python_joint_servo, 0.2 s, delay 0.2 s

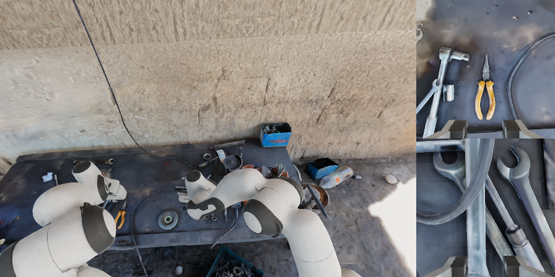R joints 27 44 14 -105 -17 145 107, 484 102 26, -2 -2 -100, -19 -98 2, 30. L joints 29 7 -2 -136 1 142 73, 453 533 185, 0 0 -100, -4 -100 0, 29. Camera -45 29 1133, 68 0 -73, -4 -100 -3
right.servo_j([0.466, 0.772, 0.240, -1.827, -0.302, 2.539, 1.866])
right.gripper.move(0.030)
left.servo_j([0.512, 0.117, -0.042, -2.366, 0.009, 2.481, 1.280])
left.gripper.move(0.029)

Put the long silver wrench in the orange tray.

right.servo_j([0.478, 0.813, 0.231, -1.792, -0.308, 2.563, 1.874])
right.gripper.move(0.031)
